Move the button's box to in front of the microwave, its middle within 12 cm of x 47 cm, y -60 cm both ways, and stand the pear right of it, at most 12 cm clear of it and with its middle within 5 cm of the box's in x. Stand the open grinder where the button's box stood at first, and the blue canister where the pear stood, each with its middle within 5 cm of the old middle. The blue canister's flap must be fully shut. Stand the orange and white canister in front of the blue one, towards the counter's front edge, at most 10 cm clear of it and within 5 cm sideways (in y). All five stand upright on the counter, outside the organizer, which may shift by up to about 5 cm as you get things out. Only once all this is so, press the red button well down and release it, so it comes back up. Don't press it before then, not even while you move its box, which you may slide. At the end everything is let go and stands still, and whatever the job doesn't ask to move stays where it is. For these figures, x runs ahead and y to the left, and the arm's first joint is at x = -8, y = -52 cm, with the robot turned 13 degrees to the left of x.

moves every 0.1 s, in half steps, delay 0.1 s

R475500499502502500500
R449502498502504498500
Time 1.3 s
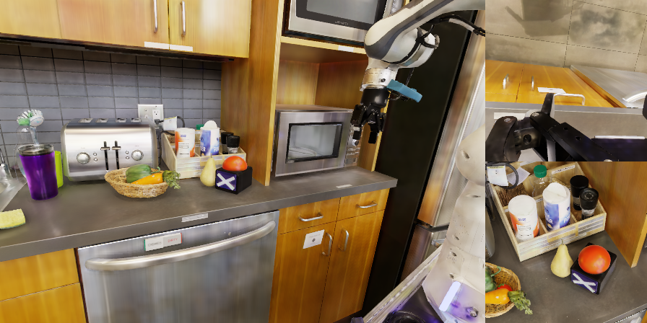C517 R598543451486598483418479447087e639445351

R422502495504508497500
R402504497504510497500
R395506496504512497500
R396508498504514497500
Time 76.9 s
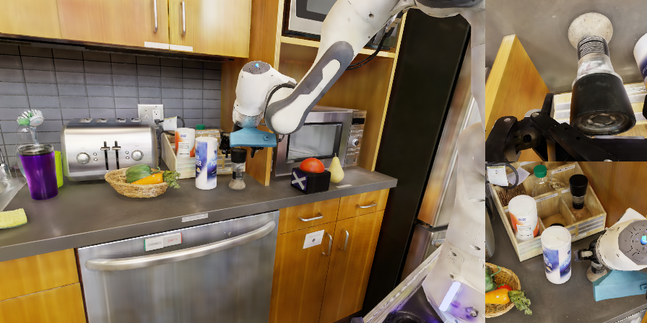C517 R500564473490584553402500482087e591452384

R504448487
R504424479
R509410472
R502408467497500496500
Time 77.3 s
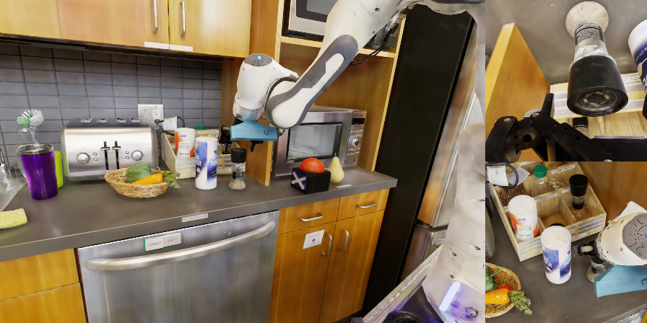C517 R500557474488583554402499480087e594450382

R494410467497498496500
R472426479500492498500
R449440491500488498500
R430464507502484498500
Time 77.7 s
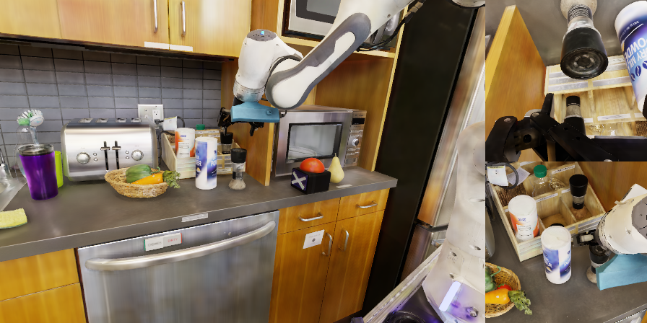C517 R498543471485582555403498476087e600447379

R416482520501482496500
R404500531504482497500
R393512539504482497500
R387518546504482499500
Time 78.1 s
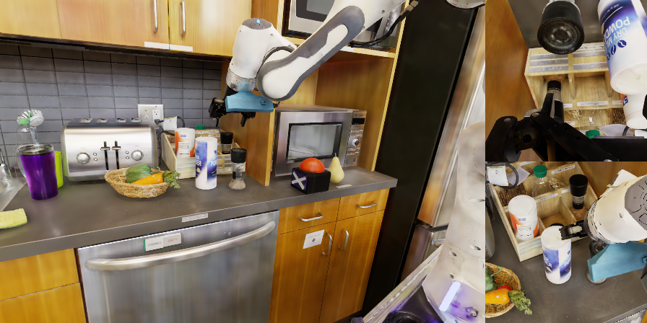C517 R489537473479581556406499466087e598448380

R386522551502482502500
R387520557502482502500
R387520558502482502500
R389520560502484502500
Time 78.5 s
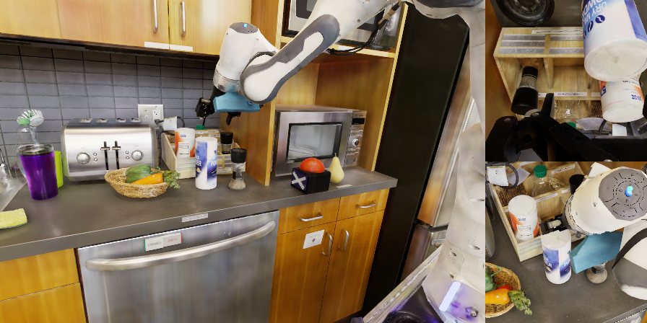C517 R476537478474579555410500457087e588453384

R391522560502486502500
R413522545500490502500
R418522540500490502500
R425522535498492502500
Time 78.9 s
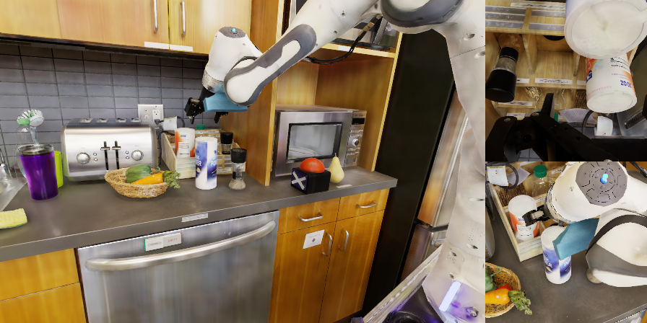C517 R466537486470578555413501451087e581459389

R429520532498492502500
R436520529498494502500
R443522523
R448522518498496500500
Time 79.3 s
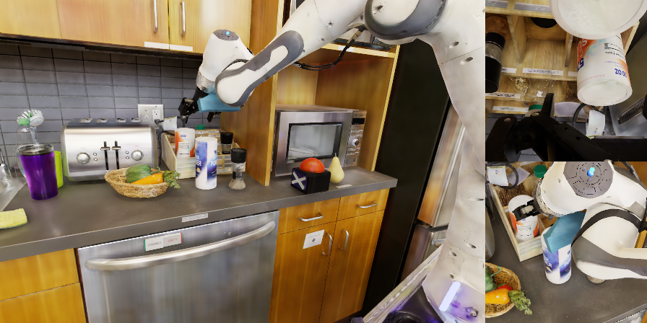C517 R459537490467577555415501448087e576464393

R454522515
R458522512496496501500
R461522512
R463522511
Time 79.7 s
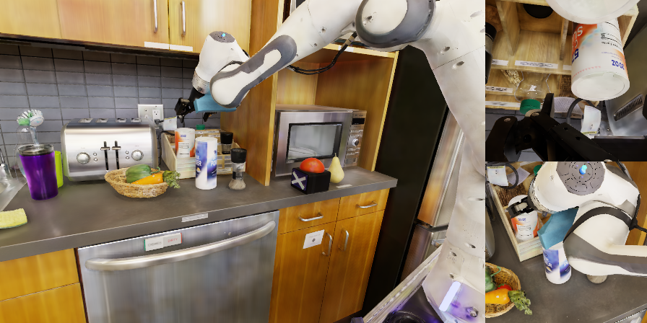C517 R455537493465576555416501446087e574467395

R465524509496498499500
R470524504
R475524499494498499500
R479524496494500499500
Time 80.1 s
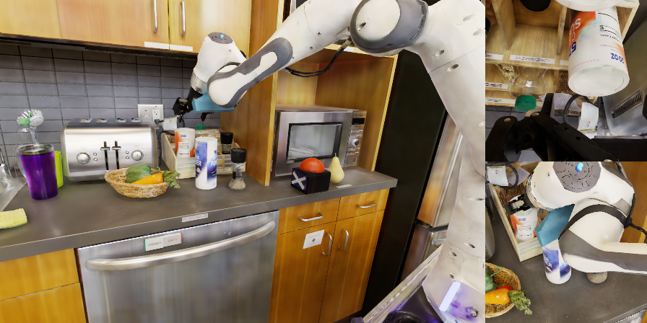C517 R453537495464575556417501445087e572469396

R483524495494500499500
R483522495494500499500
R485524495494500499500
R485522497
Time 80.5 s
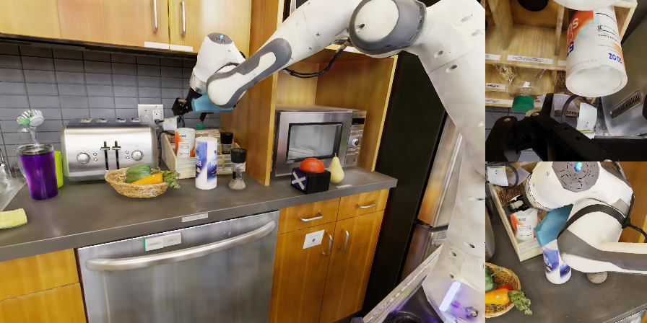C517 R452538494464575555417501444087e572470397

R492516500
R496508501
hold
R502496500
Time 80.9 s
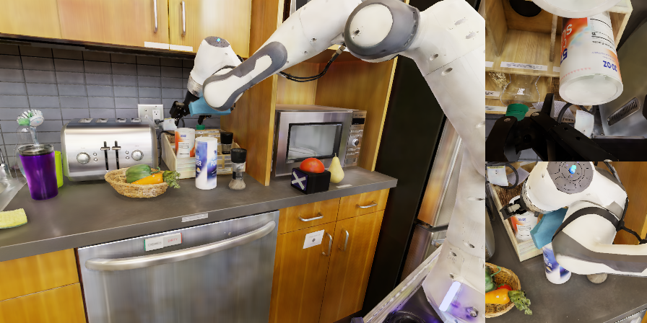C517 R450541494464577553417500444087e570472398

R504496499
R504496497
R504498497
R504500497
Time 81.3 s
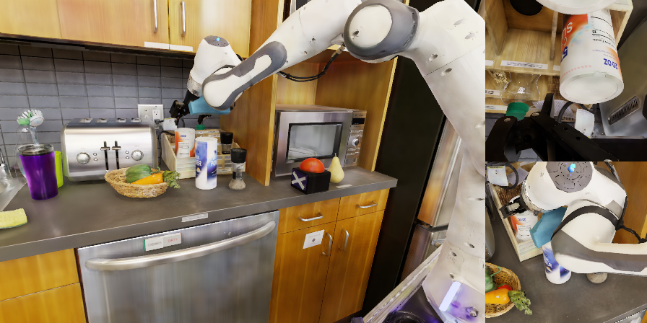C517 R450540494464577553417500444087e570472398

R504500497
R504500497
R504500497
R504500497
R499520504
R494542511
R486562523
R476576533
R467564541
R458548547
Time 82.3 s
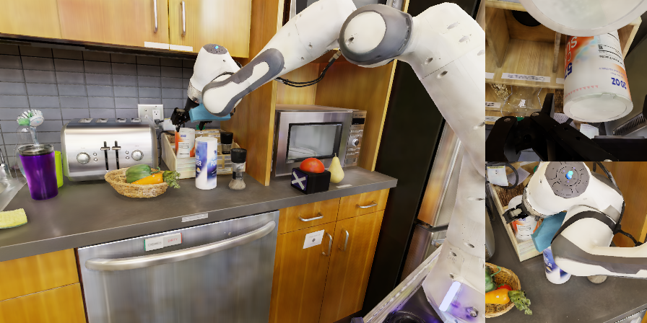C517 R451548496467578552416501445087e568475399

R457528543503498506500
R461516538503498506500
R465508531503498506500
R472506526
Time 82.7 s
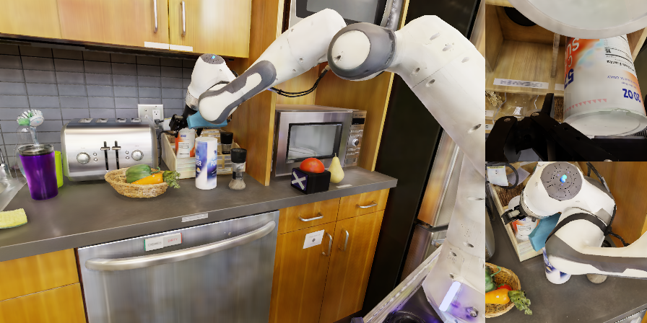C517 R448553500466578552417500445087e565482403

R477504519
R482504512
R485504509
R487504507
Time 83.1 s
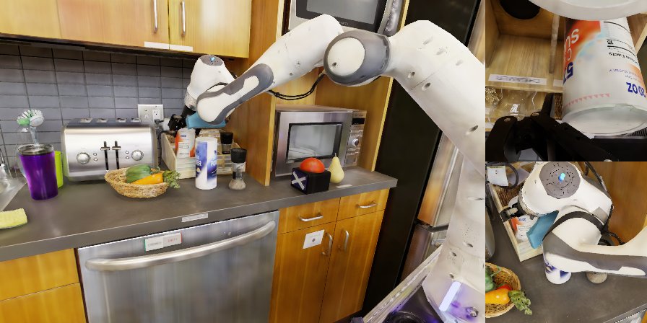C517 R446553502465577553417500445087e564484404

R489504506502500502460
R491506506502500500460
R493504503502500500460
R496504503502500500460
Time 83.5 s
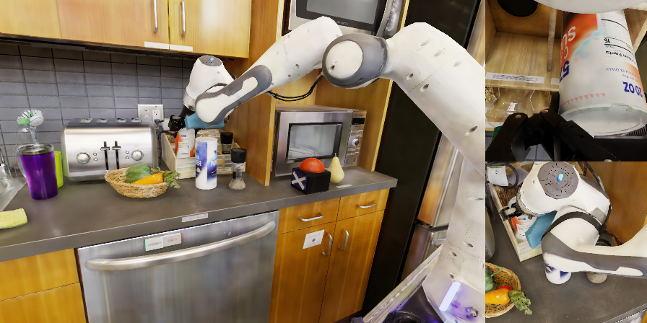C517 R445553503464577553417500444073e564486404

R498508500500500500460
R500508500500502500460
R500508500500502500460
R500508500
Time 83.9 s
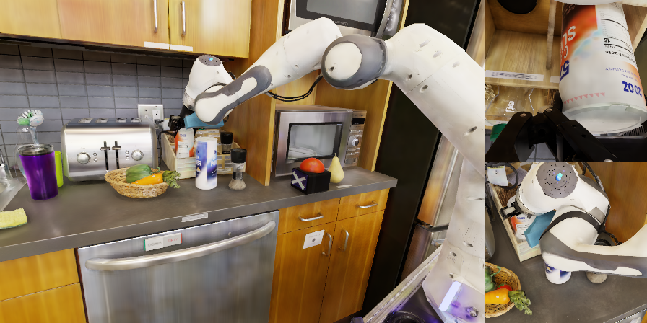C517 R444553503464577553417500444070e563486405

R502506500
R502506500
R502506500
R502482500
R502458500
R502430500
R502402500
R500376500
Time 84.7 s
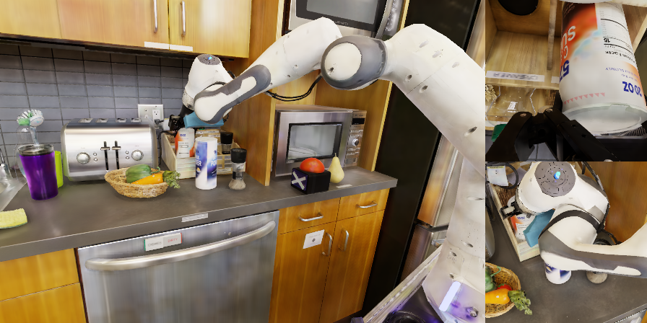C517 R444552503466578553416500445070e563486404

R500356498
R501354496
R503360493
R504388491
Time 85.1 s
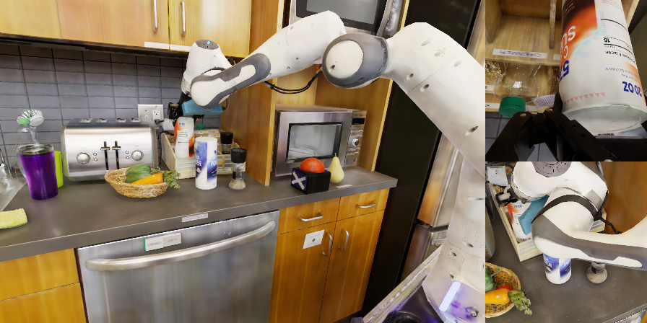C517 R444541504466578553415500447070e564485404

R504416491
R507438493502494502490
R507448493
R507450493
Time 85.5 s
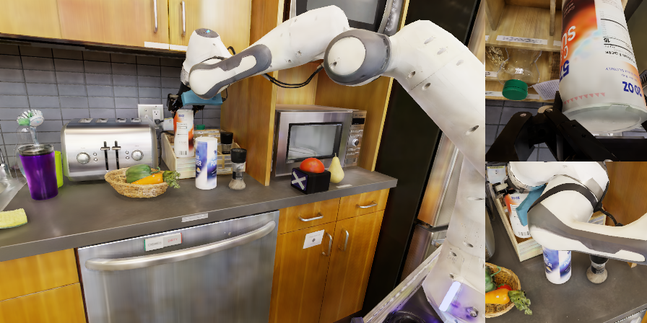C517 R444535504466577554415500447070e564484404

R507450493
R507452493
R507462495
R509480496
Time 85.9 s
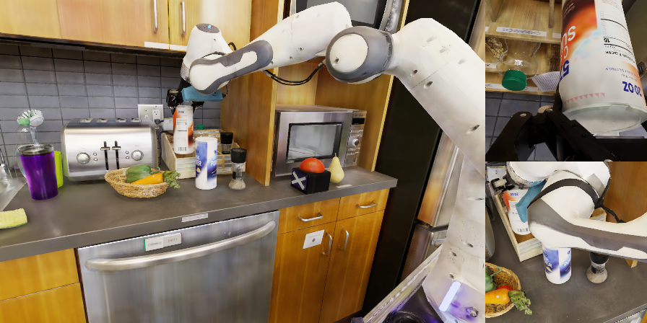C517 R443530504465576554417500445070e565483403

R509498496
R507512497
R504514497
R500510500
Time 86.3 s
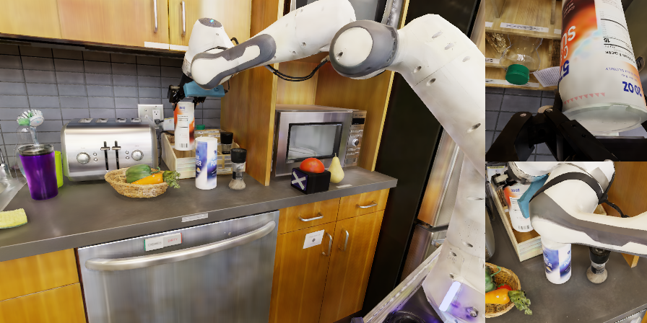C517 R445528503465577553417500445070e566481403

hold
R496494503
R494492503
R494494503
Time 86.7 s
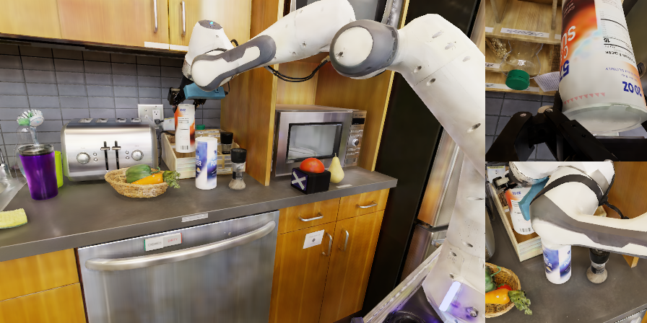C517 R445529503465577553417500444070e566480403

R494496503
R494496503
R494498503
R496498503
R496498503
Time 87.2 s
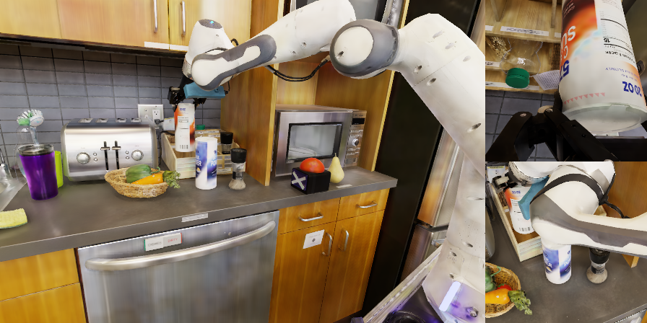C517 R445528503465577553417500444070e566480403

R496500503
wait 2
R495500476
R493500452
R491502424
R496502403
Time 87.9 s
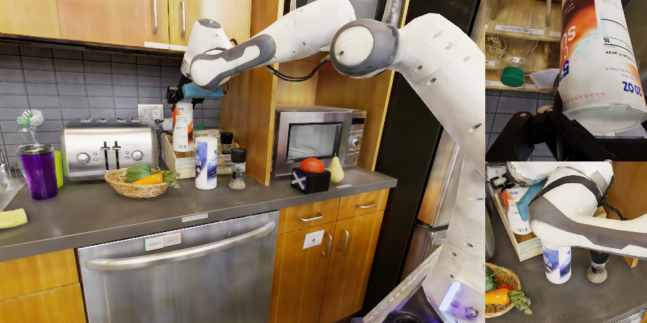C517 R443528500463577553417499444070e566480401

R508502395
R518500395501504496490
R533500398501504496490
R542500402501504496490
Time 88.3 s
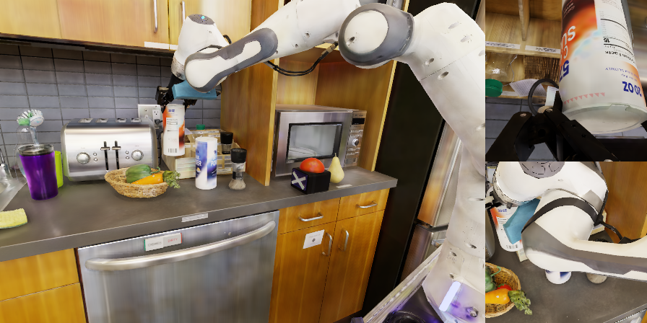C517 R438528485462577552418498443070e567474395

R555500404501504496490
R561500405
R570500407
R574500406
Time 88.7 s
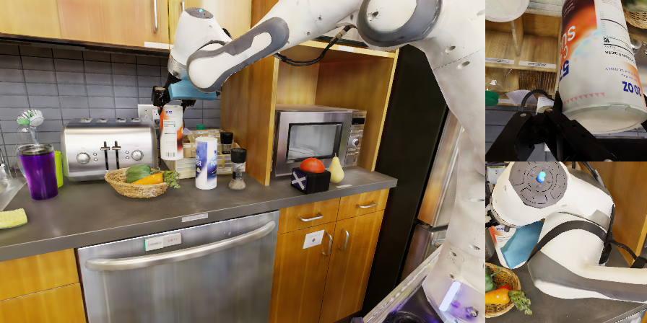C517 R441528472463577552417499444070e571466388

R583502411
R592502415
R604504429
R613506440
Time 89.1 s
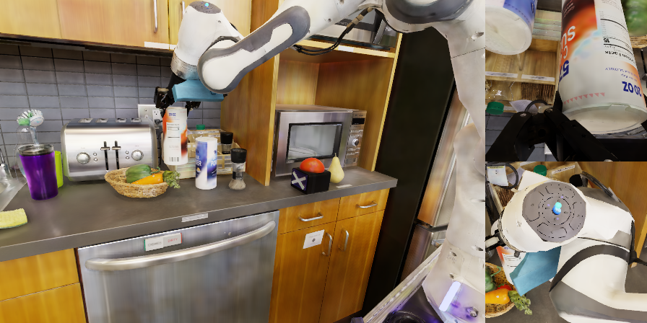C517 R448528459464577552417499444070e578458382

R622508458
R627510471
R624522480
R617532484
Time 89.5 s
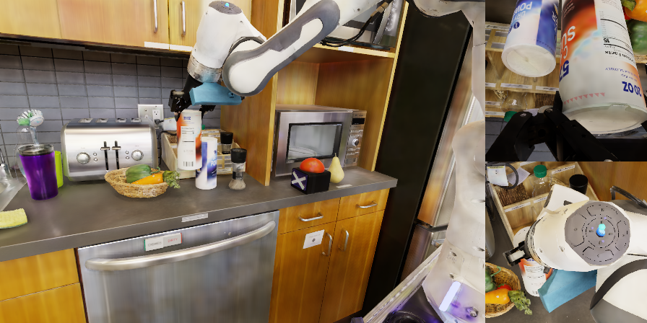C517 R461530454465577553417500444070e589452378

R595554484
R572572484
R546580487
R527576493
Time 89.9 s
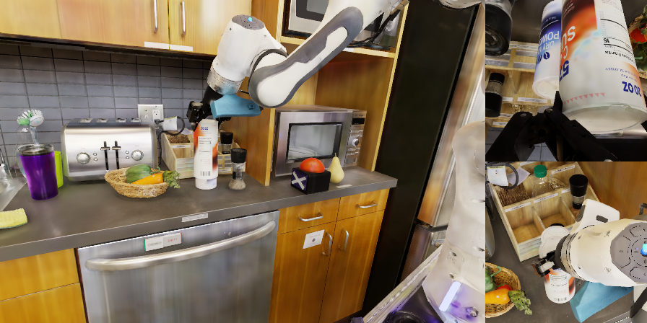C517 R473538453465577553417500445070e595449377

R514564497
R505540503
R501532506
R500526508
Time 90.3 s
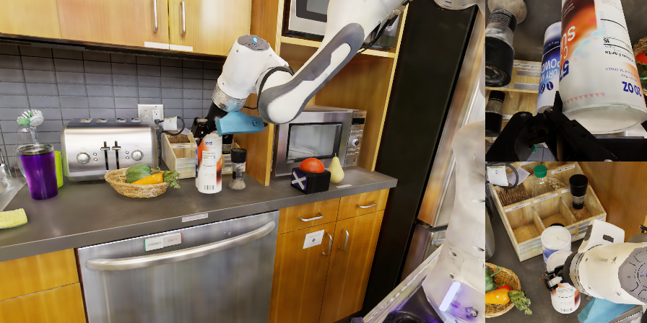C517 R476548451465578552417500444070e594449378

R502526508
R502524508
R502518508
R501516506
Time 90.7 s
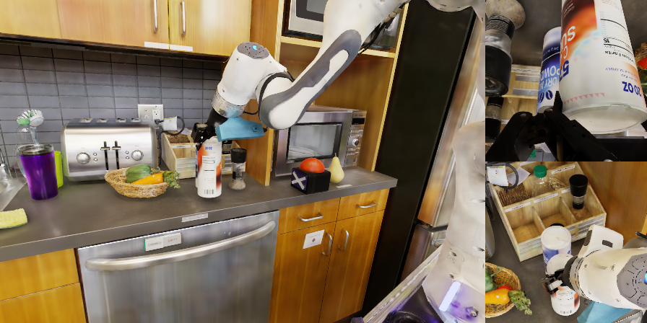C517 R475551451465578552417500444070e592450378

R501516506
R501516506
R501516506
R501516506
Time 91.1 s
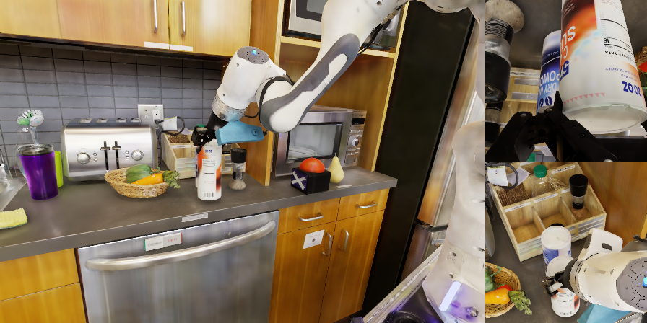C517 R475554451465578552417500444070e591451379

R501510506
R501506506
R501502506
R501502506
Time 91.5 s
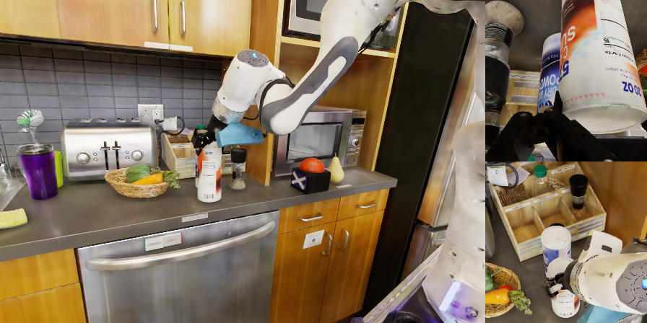C517 R475555451465578552417499444070e590451379

R501502506
R501502506
R501502504
hold
hold
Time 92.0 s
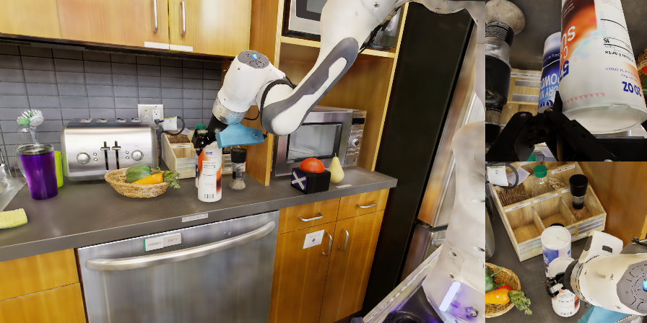C517 R476555452465577553417500445070e590451379

hold
hold
R498502502500500500517
R498502502500500500517
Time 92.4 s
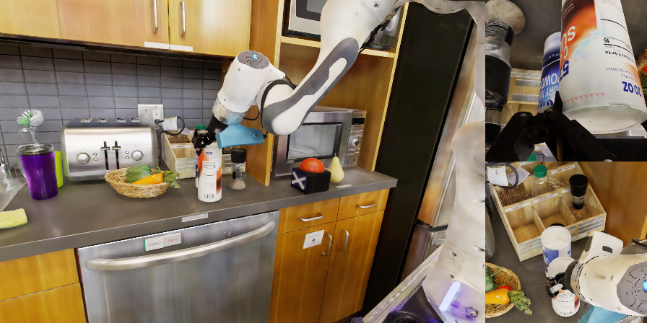C517 R476555452465577553417500445070e590451379

R498502502500500500517
R500502502500500500511
R500504500
R502506498
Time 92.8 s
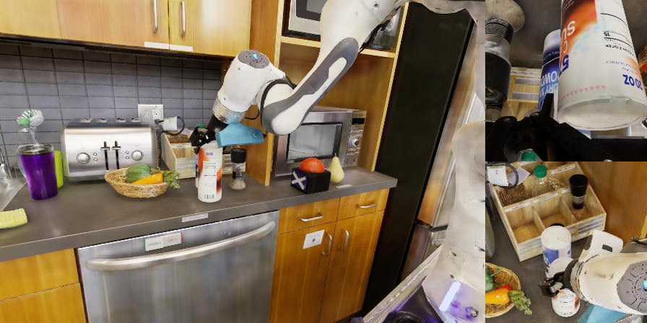C517 R475554452464577553417500445087e590451379

R502506498
R502506498
R502506498
R502506498
R502504498
hold
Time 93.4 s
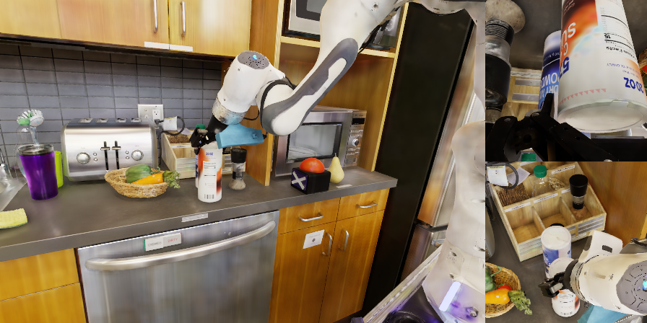C517 R476555452464577553417500445087e590451379

R508482486
R515466475
R525446463
R538430452
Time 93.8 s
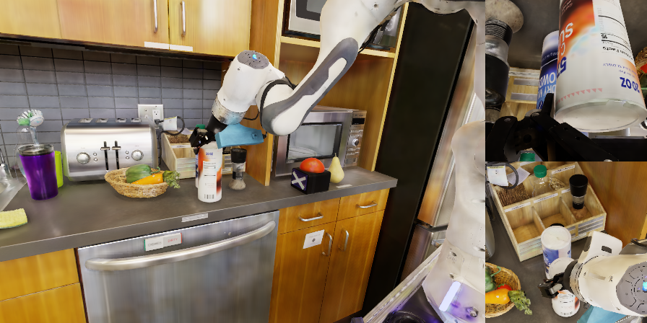C517 R475554451464577553417499444087e591451379

R559422448499504496491
R573420445497504494491
R595442463490506492493
R611466485486508490500
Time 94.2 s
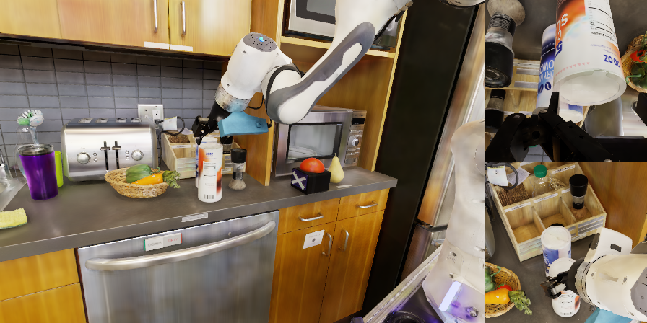C517 R478544446463576554416498445077e599447376

R623488505483508487486
R625500515483508487486
R626504518481508487488
R622504519481506487500
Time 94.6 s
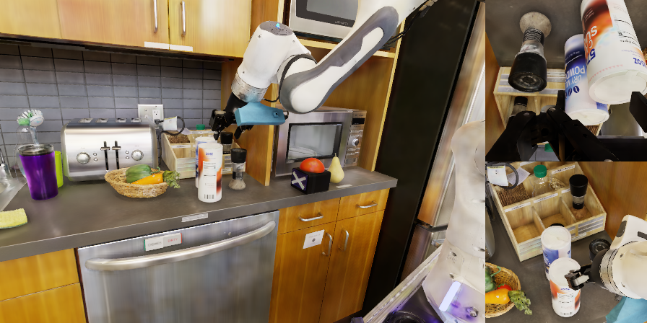C517 R491542448468580551414498450065e609445374

R620502518479506488487
R619500516479506488487
R617500514479506488489
R614502513480506490500
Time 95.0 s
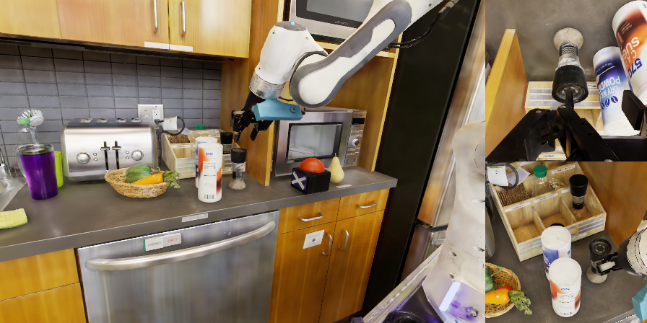C517 R506543454474585546411498455051e617444374

R612504511480506490486
R611506513480504490486
R609506514478504490489
R607508514478504492500
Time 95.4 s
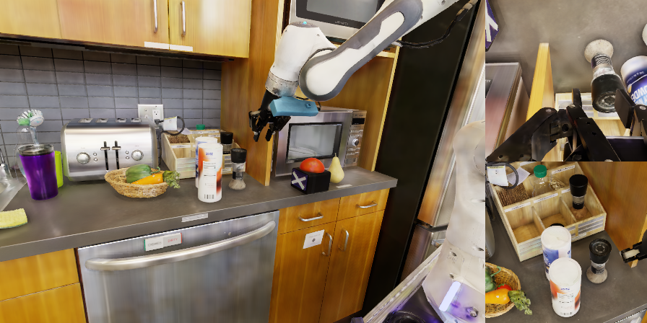C517 R520544459481589540409498460038e623443373

R605508516478504492488
R603510517478504492487
R599512518478504494489
R597512516478502494500
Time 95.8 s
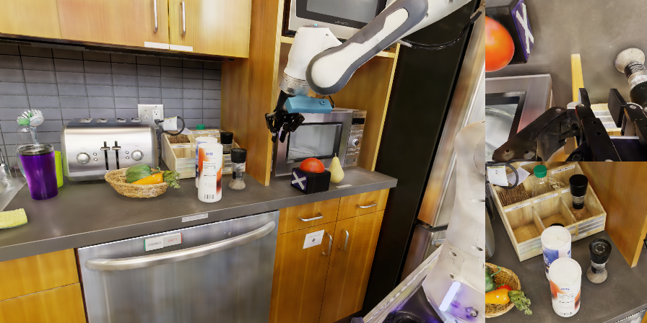C517 R534545465486593534407499464025e628443373

R595514516478502494487
R593514517478502494487
R591512519479504496490
R585510520479504496500
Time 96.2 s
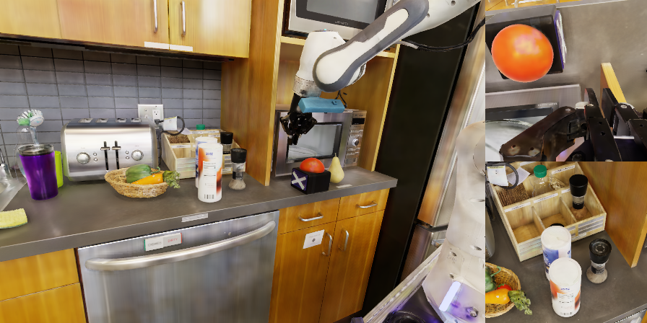C517 R548548471491596527405500468012e630444374

R561502511483500497500
R553500510485500497489
R544498508485500497489
R542500508485500497491
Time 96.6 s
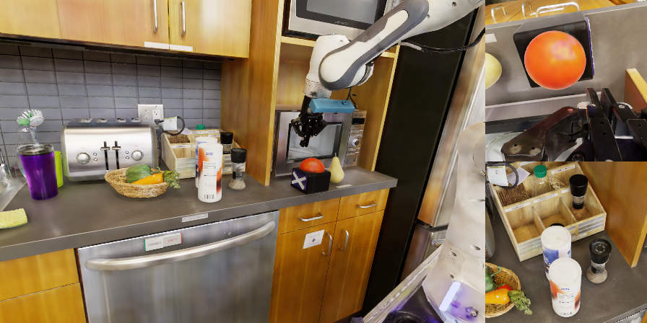C517 R558550475494597522404500472005e632444374

R538500509485498499500
R532500510487498498500
R526502507489498498500
R522502506489498498500
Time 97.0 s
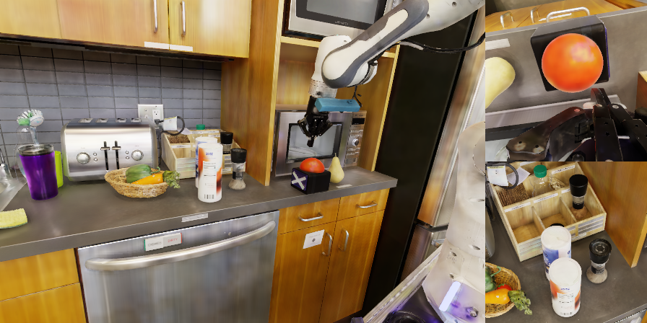C517 R564551477495598519404500473000e632444375

R519502504489498498500
R519500504489498498500
R519500504489498498500
R517500503489498498500
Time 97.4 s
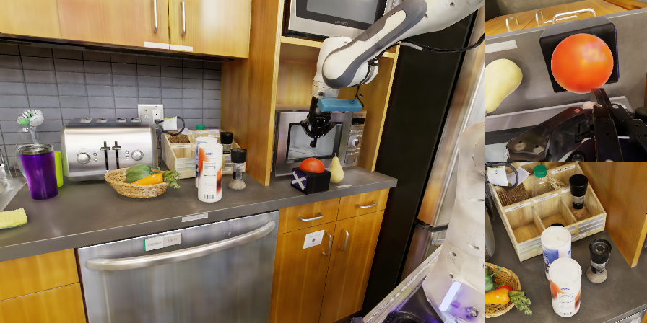C517 R566551478496598517403501474000e631444375

R511498502492498500500
R506498499492496500500
R503496495492496500500
R501496496492496502500
